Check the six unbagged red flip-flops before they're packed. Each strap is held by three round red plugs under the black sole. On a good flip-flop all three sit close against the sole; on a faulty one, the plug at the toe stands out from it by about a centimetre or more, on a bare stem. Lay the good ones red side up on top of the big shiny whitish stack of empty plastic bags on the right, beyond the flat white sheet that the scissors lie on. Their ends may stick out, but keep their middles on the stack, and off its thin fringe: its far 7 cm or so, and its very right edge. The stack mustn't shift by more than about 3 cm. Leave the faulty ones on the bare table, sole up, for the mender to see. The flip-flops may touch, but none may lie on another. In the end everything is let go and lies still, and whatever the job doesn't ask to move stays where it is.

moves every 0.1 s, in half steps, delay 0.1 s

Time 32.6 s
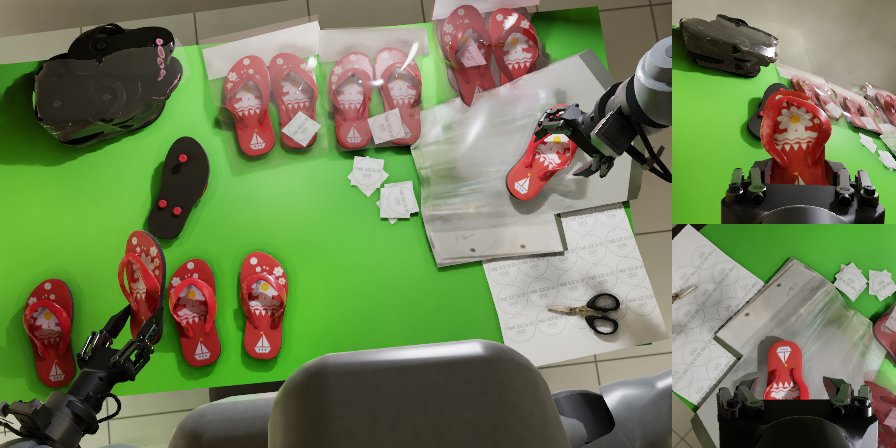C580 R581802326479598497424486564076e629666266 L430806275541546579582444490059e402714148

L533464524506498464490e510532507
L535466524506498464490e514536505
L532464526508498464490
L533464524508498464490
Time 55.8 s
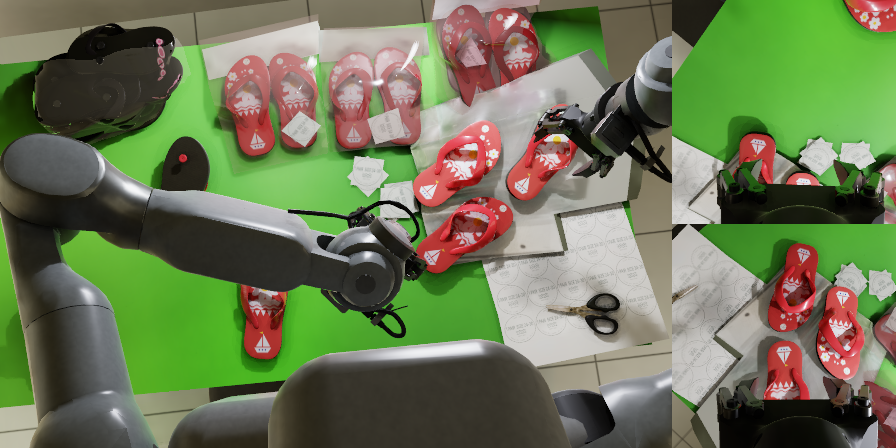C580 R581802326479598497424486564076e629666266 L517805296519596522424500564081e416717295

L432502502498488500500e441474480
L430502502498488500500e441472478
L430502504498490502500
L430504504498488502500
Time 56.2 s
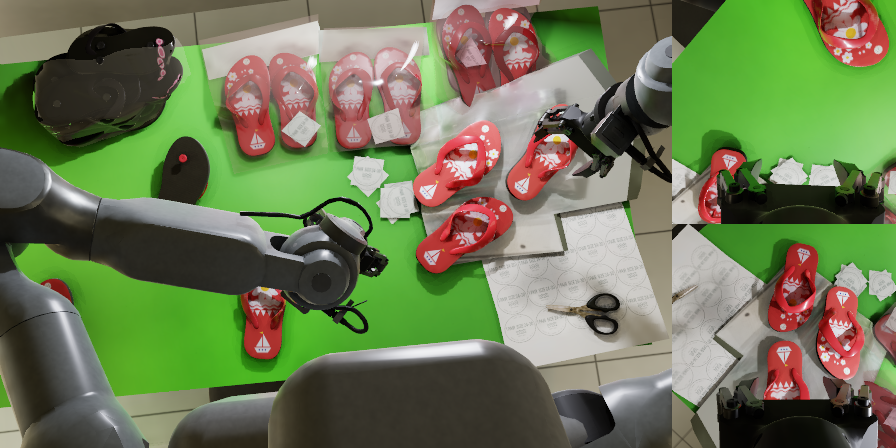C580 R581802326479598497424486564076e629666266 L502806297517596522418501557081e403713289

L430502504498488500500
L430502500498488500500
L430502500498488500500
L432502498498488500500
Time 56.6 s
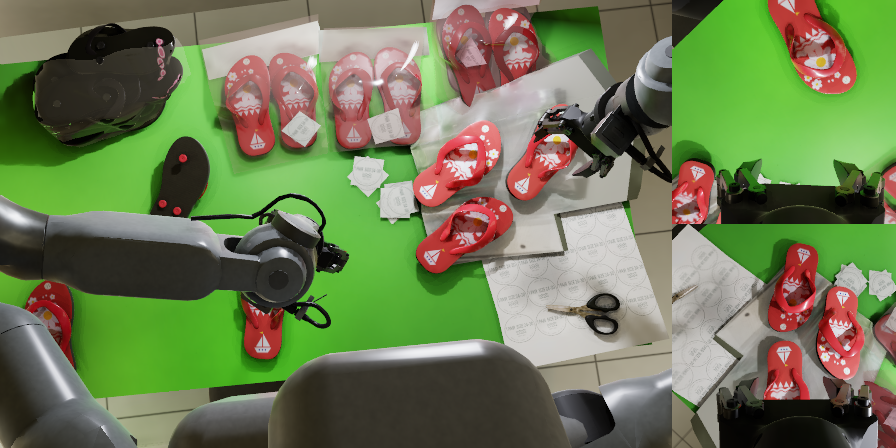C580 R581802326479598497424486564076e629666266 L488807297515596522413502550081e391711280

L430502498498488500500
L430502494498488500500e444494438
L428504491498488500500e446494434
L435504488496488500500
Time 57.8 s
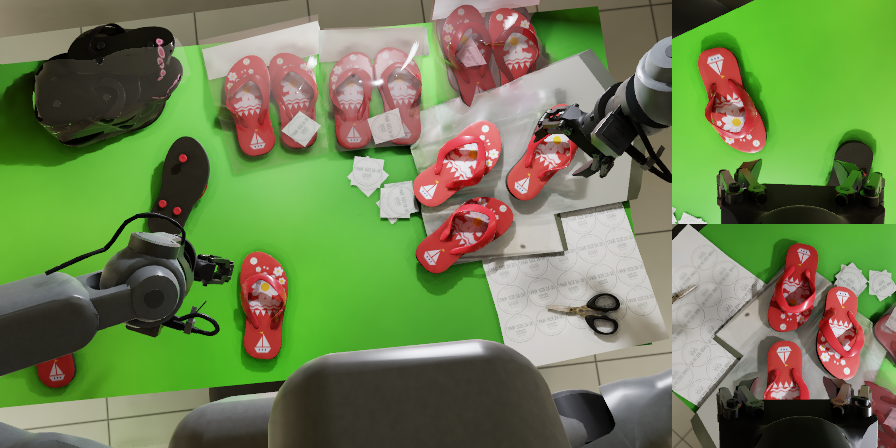C580 R581802326479598497424486564076e629666266 L447809290509597521403504525081e365701242

L435502476498486500500
L436504474498486500500
L438504470498488500500
L438504468498488500500
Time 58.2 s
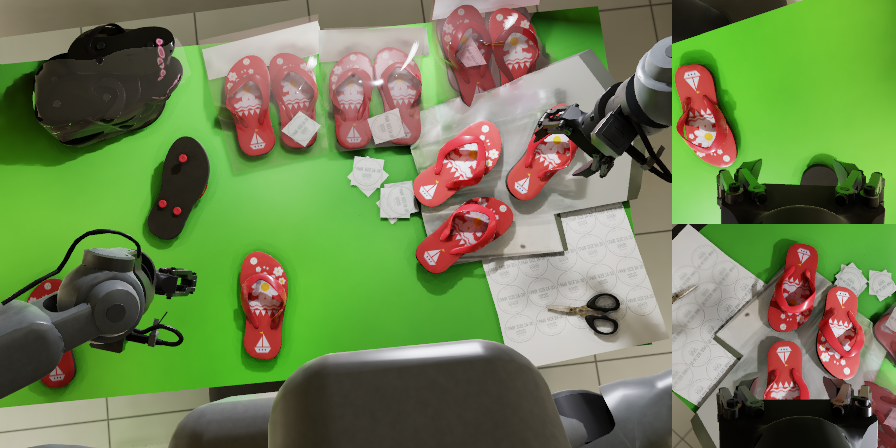C580 R581802326479598497424486564076e629666266 L432810284507598520401504515081e361696223

L438504466496486500500
L438504466496486500500
L438504468498488502500
L436504466498488502500
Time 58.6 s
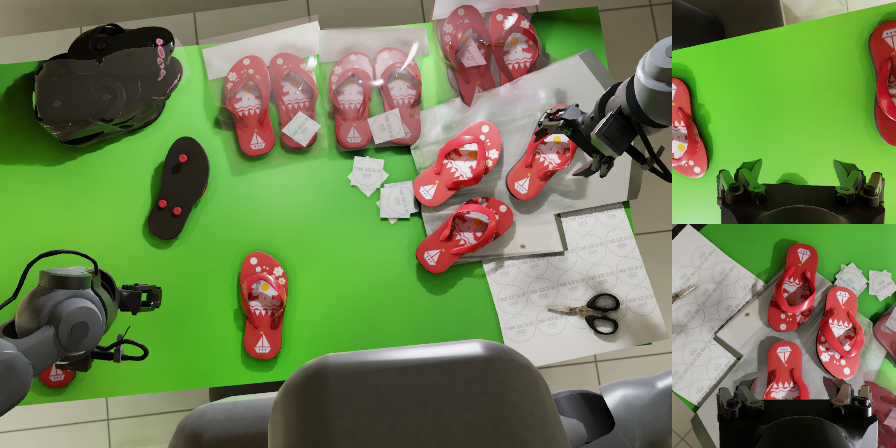C580 R581802326479598497424486564076e629666266 L419810278505598519400504505081e362692207

L438506464496486500500
L436506464496486500500
L436506466498486500500e513464455
L436506466498486500500e512458463
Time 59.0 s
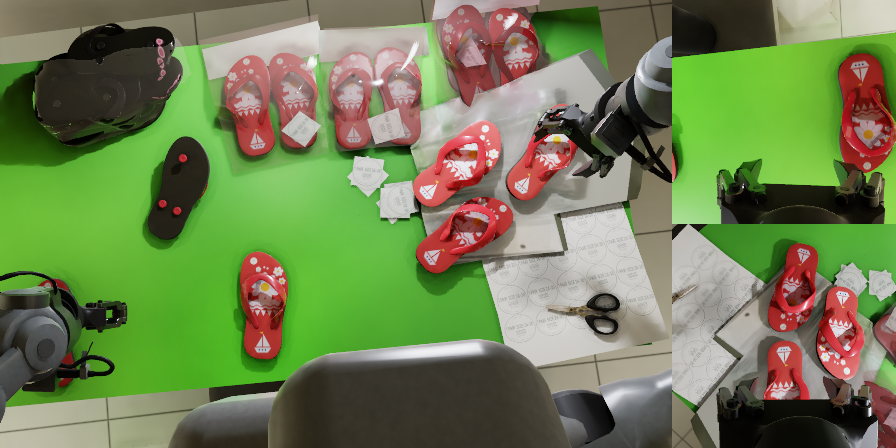C580 R581802326479598497424486564076e629666266 L407811270504598518400505496081e364688194

L432504466498488502500
L438504470498488502500
L450504475498490502500
L459502479498492500500
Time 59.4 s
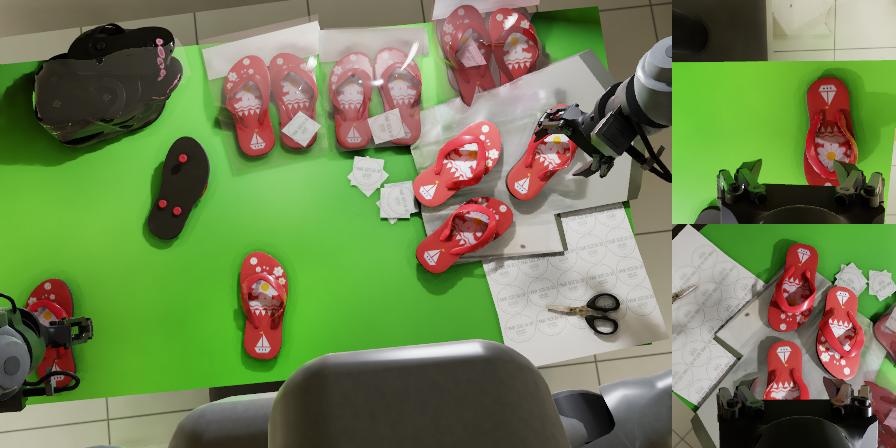C580 R581802326479598497424486564076e629666266 L396812264502599517401504488081e367681188

L475502486e502478502
L479502491500496502500e499478508
L481502491498496500500
L481500491
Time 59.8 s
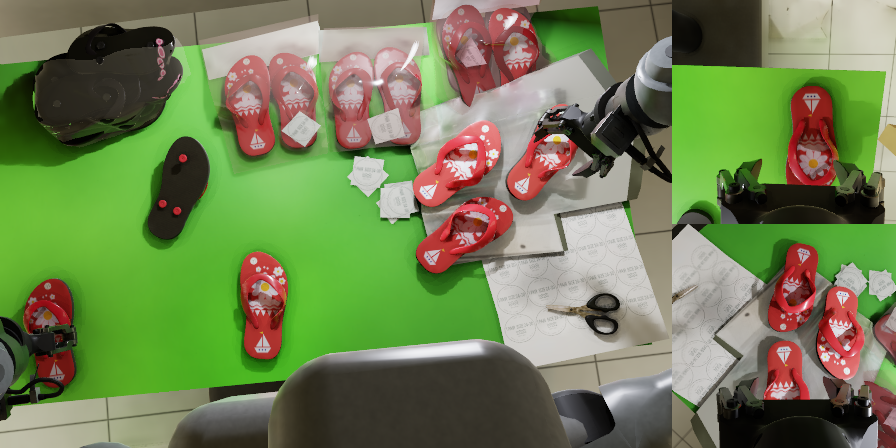C580 R581802326479598497424486564076e629666266 L391813261502599516401504485081e367678187

L480500493500496500500
L484500493
L486500493500496500500e499486508
L488502493e499484510
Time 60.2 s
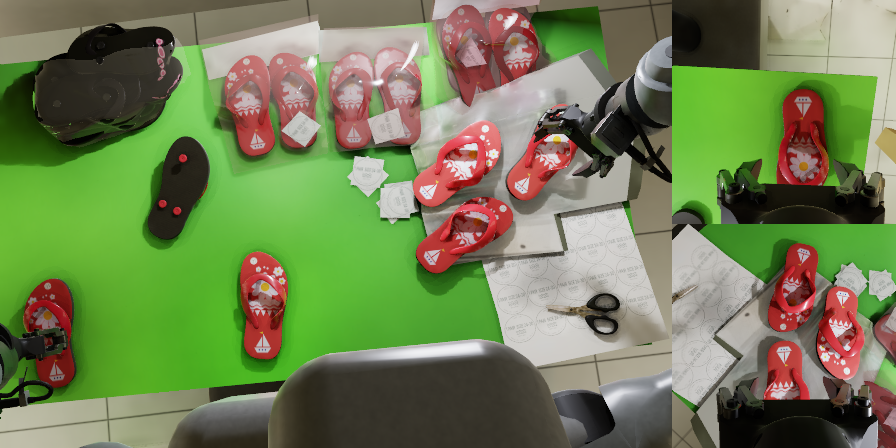C580 R581802326479598497424486564076e629666266 L388813260501599516402504482081e368677186

L488502493
L488500495498498500500
L490500497
L494500502
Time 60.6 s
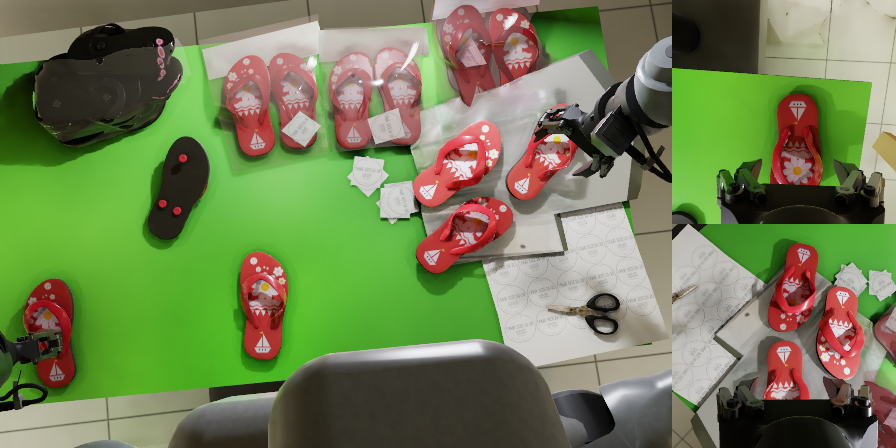C580 R581802326479598497424486564076e629666266 L387813259501599515402504482081e368675187

hold
hold
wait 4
L502524494
L505550488
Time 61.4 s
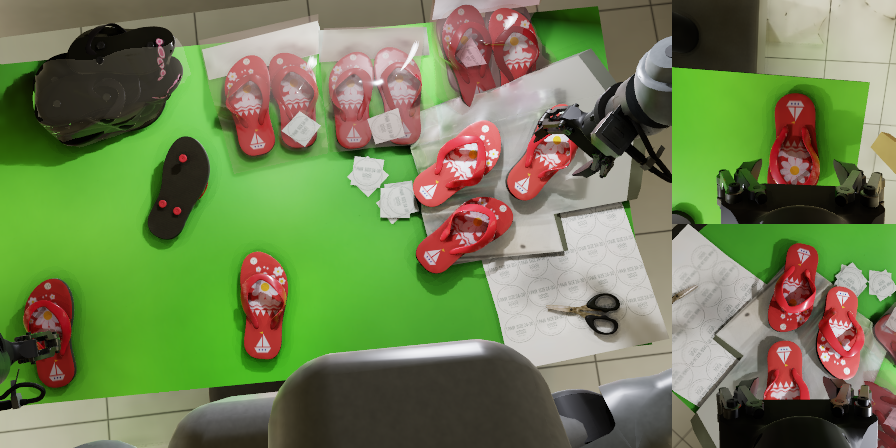C580 R581802326479598497424486564076e629666266 L386814260501599516402504481081e367676188

L506562476
L503560478
L501554484
L499548490
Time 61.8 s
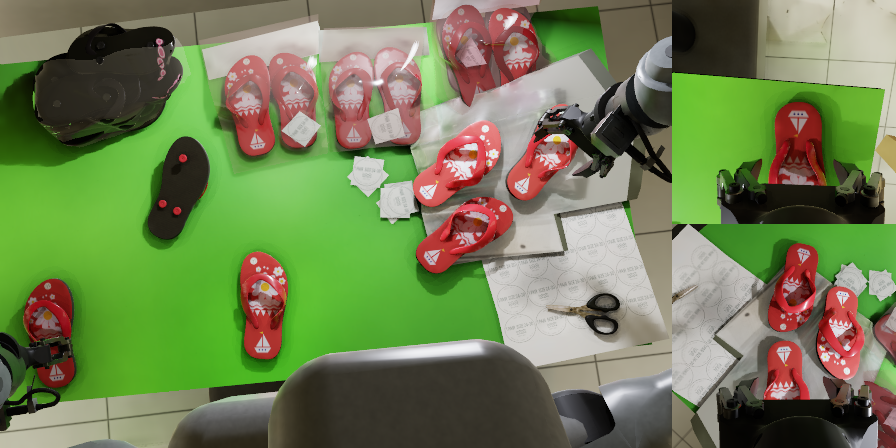C580 R581802326479598497424486564076e629666266 L388826257502599515402505481081e365681195

L496542494
L496540496
L498524496498498502462
L498508494498498502462
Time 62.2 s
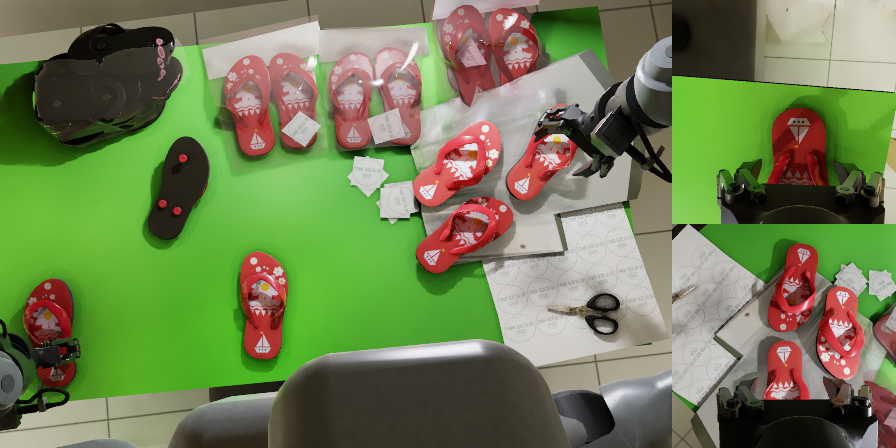C580 R581802326479598497424486564076e629666266 L387832257501599515402504481076e363685200

L500502496500500500473
L500502496500500500485
L500502496498500500485
L500502496498500500485
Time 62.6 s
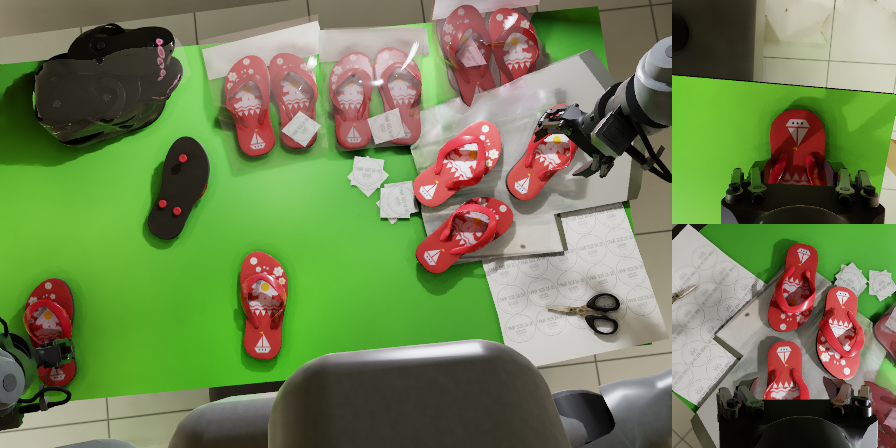C580 R581802326479598497424486564076e628666268 L387833257501599515402504481060e363685201

R472500498490506503506 L500500496
R442498494480512505506
R434496498476512504505 L502472500500500498490
R434498496474512504500 L502444504
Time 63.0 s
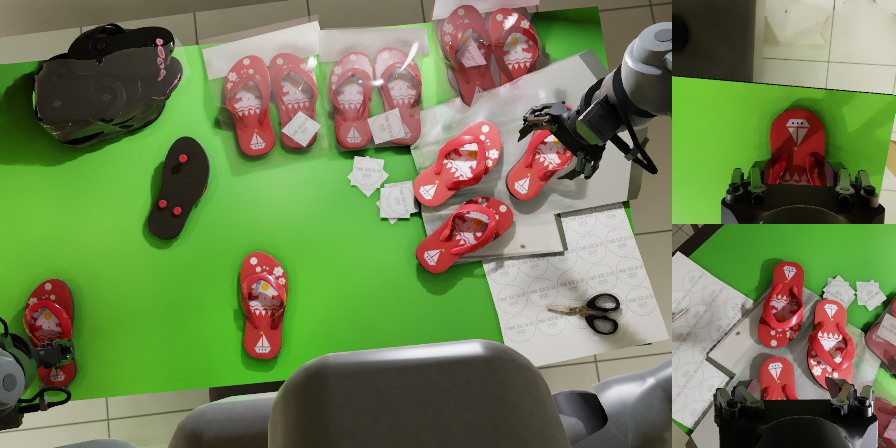C580 R573801324475596489430490570081e624665273 L387832256501599514402504481060e363684200

R434500496474514502500 L510440535511500491490e512460473
R432500496476514502500 L525450554517500485490e509468485
R432500498476514504500 L523466556517500483490
R434500498476514504500 L526474564519502479490
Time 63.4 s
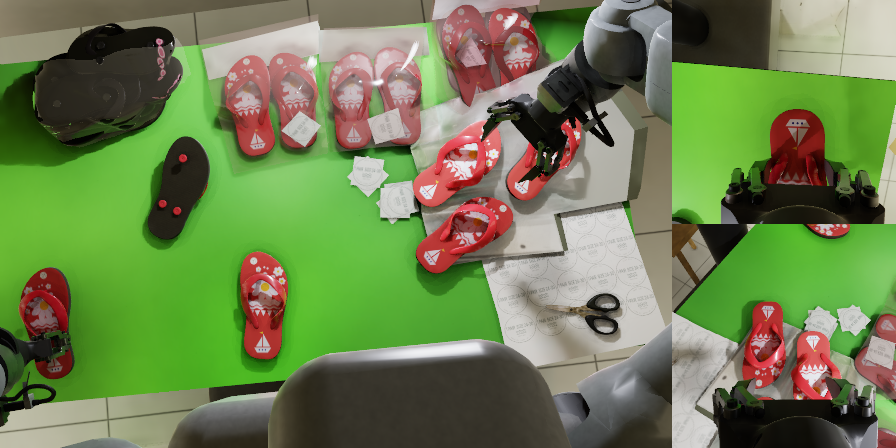C580 R556800322468591473440502580082e613665287 L392822263511597521403515481060e365678195

R434500498476514504500 L522476568521500479490
R430500496476514504500e447518551 L518476569521500479490
R430502496476514504500e447520549 L522478568519500479490
R432502496474512504500 L520478569519500479490
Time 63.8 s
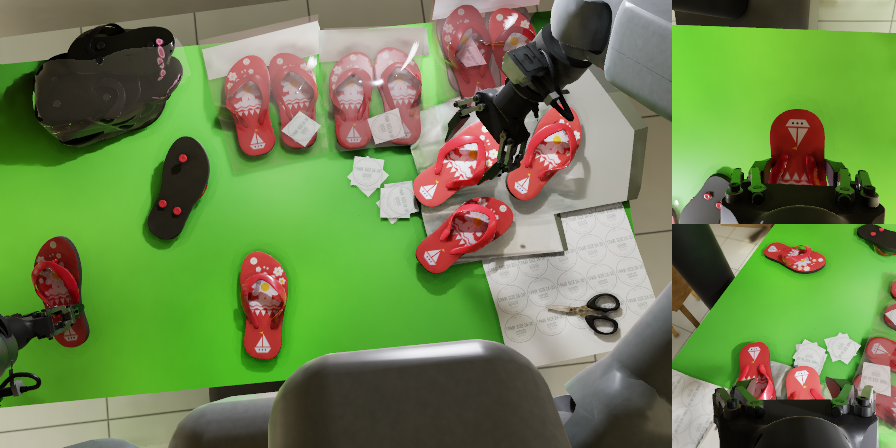C580 R542798320460583461449515585082e604669296 L397817276527590534407533485060e365679195

R432500496474514504500 L524476568521500479490
R430502496476514504500 L520478567521500479490
R430500494476514506500 L526478564521500477490
R430500494476514506500 L526478562521500477490
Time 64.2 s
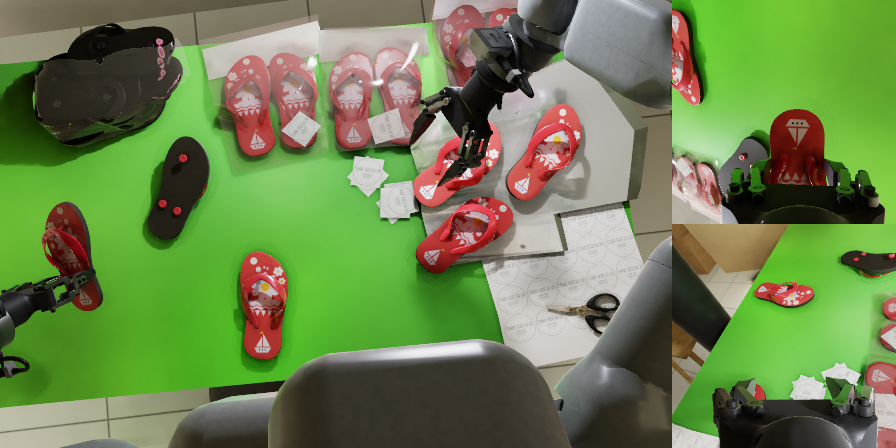C580 R527797319451573451458529586082e596676303 L404812289541578547414551492060e363683198

R430502496476514504500 L530478558521500477490
R428500495474514504500 L530476556522500475490
R426500493474514506500 L535474552522500473490
R428502493476516506500 L535476550524500473490
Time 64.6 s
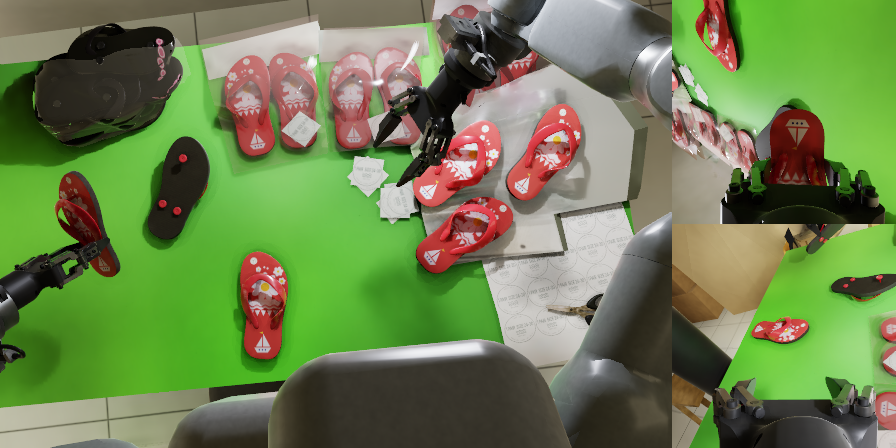C580 R514795318444562445465542584082e590683307 L411807299553563557424565500060e362688203

R428502491476516506500e461538518 L539476543524502473490
R428498491474514506500e461538516 L540478537524502473490
R432502492474512504500 L542478531524500473490
R428502493476514506500 L545480525524500471490
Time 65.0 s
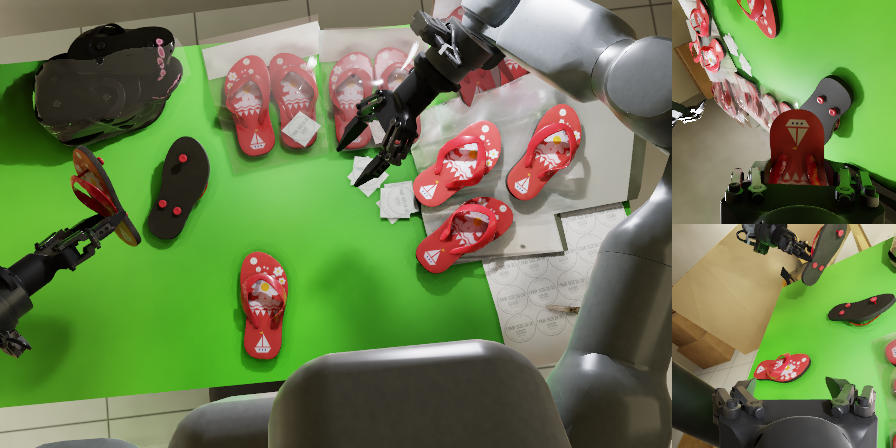C580 R498793317433547442473557578082e583692311 L421800309565535567441579516060e361696213

R428500491476516506500 L547480517522502471490
R429498489474516506500 L547480513522502473490
R428498491474514506500 L549478511524500473490e510562525
R426498491476514506500 L552480509524500471490e515570521
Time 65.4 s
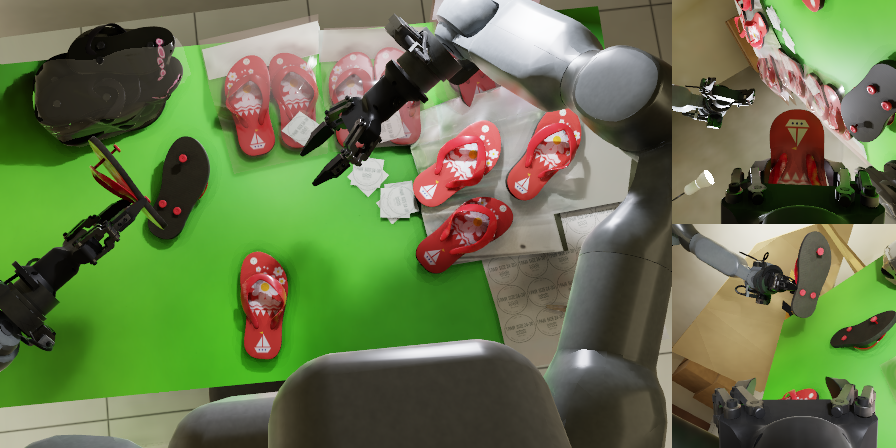C580 R483792316425533443479570569082e578701312 L431794312571509570459586531060e363707221

R432498492478514507500 L543478511522500473490
R444500492480512505500 L535482510519500479490
R454502493484508503500 L527484510515500485490
R472502496492504503500 L516492507508500493490
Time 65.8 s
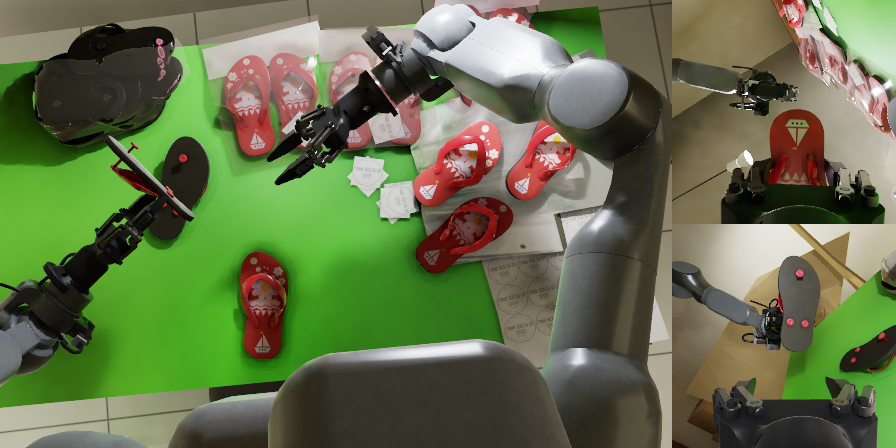C580 R471791315419522446482578559082e574708312 L440790313571488569473587543060e366718225

R476500496494504502500e502526494 L510490507508500493490
R476498498492506501500e506526492 L514490507509500491490
R478496499492506503500 L516492507509500491490e510530495
R482500499494504502500 L512490505506500492490e509526489
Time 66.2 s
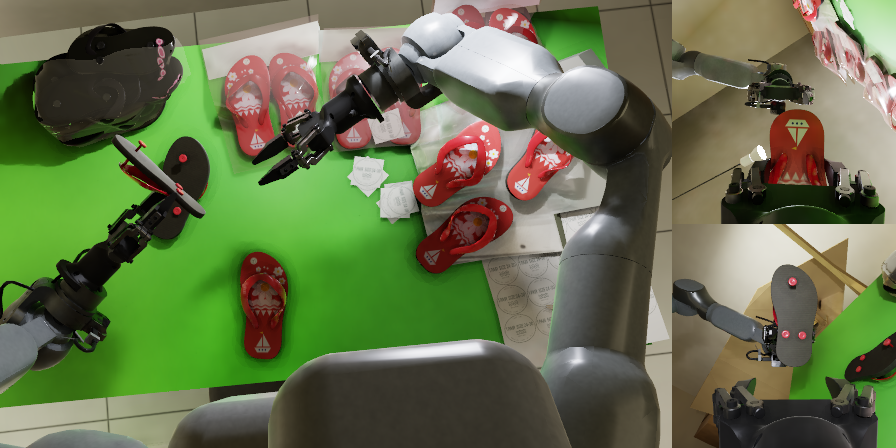C580 R467790315417519448483581556082e574712311 L443788314570480568479586547060e368723227

R484500499494504502500 L508492505504498494490
R484500499494502502500 L508492505506500496490
R486502499496502502500 L508492505506500496490
R486498499496502502500e504516494 L506492504506500494490
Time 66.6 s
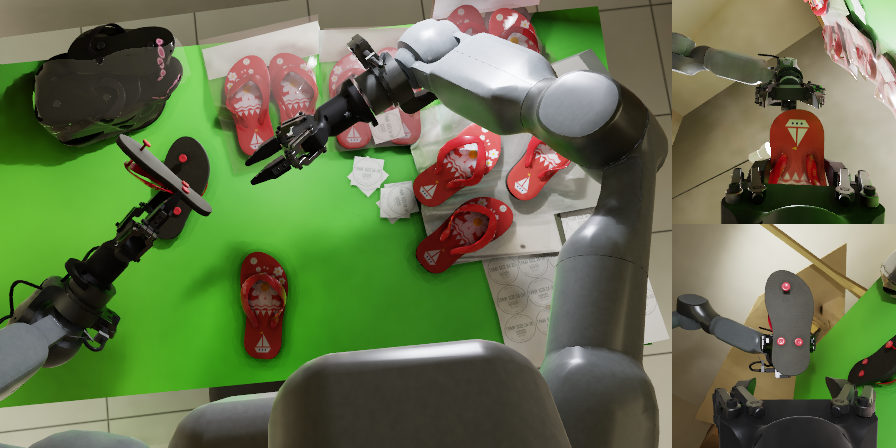C580 R464790315416516449483583554082e573715310 L444787315569475568482585550060e369727226

R486500497496504502500e506518492 L508492505504500494490
R492500501 L504496504e505512488
L500496504e503508486
L498498502
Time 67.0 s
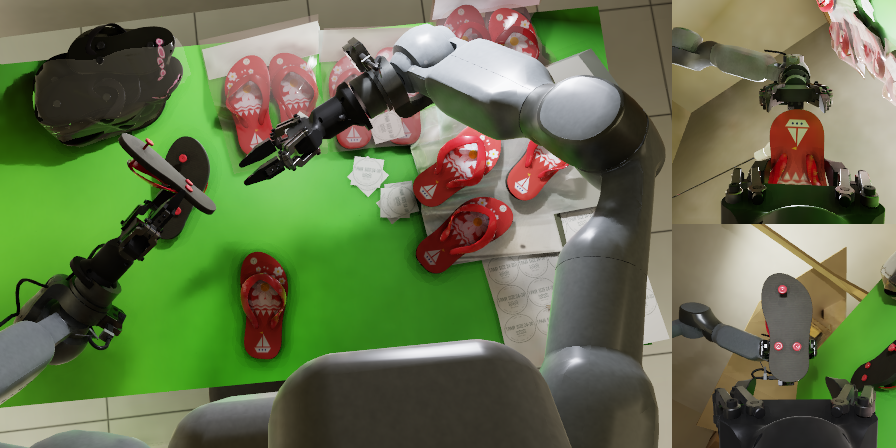C580 R462790315415515450484584552082e574716310 L445787315569473567484584551060e370729226

L500496502
hold
L500496502
hold
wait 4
